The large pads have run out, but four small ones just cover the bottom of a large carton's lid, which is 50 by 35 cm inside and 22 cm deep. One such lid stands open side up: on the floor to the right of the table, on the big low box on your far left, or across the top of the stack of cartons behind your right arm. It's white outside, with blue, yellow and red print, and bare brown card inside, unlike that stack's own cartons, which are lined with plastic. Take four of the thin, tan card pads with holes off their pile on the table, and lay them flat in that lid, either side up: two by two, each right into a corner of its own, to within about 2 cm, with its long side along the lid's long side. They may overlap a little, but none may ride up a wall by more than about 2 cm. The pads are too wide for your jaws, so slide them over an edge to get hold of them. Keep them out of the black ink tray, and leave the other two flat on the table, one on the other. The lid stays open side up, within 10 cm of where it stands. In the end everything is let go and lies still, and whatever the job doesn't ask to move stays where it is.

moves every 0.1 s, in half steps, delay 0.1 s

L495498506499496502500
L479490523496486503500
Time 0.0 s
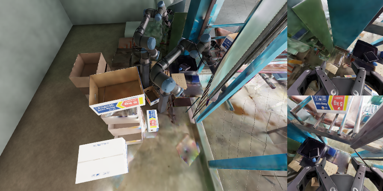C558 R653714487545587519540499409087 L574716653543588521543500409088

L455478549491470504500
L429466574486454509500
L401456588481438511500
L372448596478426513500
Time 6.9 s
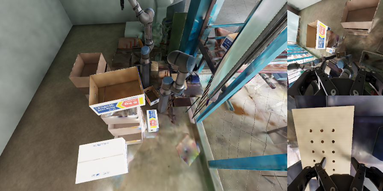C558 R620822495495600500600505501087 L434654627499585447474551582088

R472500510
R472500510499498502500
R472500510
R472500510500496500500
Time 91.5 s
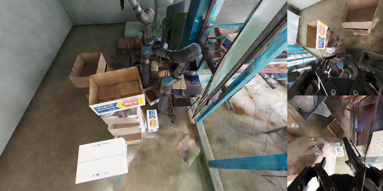C558 R527779533491593465598503482087 L434654628499585447474551582088

R604566455494500512500
R580552458495500511500
R558538465497500510500
R534522477
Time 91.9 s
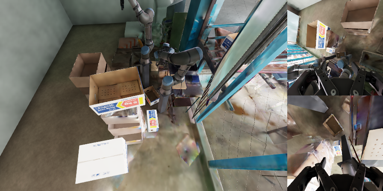C558 R545791525484591461598509481087 L434654628499585447474551582088

R514510489
R504502497
hold
hold
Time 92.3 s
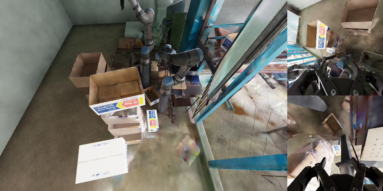C558 R549793523482591461598511481087 L434654628499585447474551582088

hold
R506504501
R525514508505500503500
R552528518512498504500
R580540523517496506500
R605550523522494505500
R627556516527494505500
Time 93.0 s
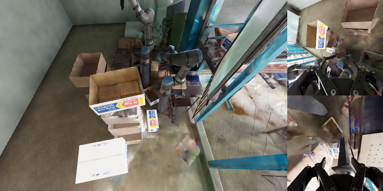C558 R559798526480593468597515484087 L434654628499585447474551582088

R645560502529492501500
R656560485528490498500
R659560467526490493500
R656556450525490490500
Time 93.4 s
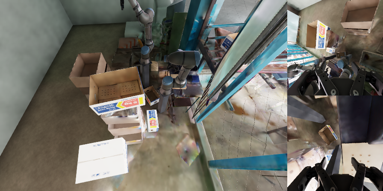C558 R585809526481597484598518492087 L434654628499585447474551582088

R646550433522492489500
R631542423517492489500
R611536420512492486500
R588528426509492487500
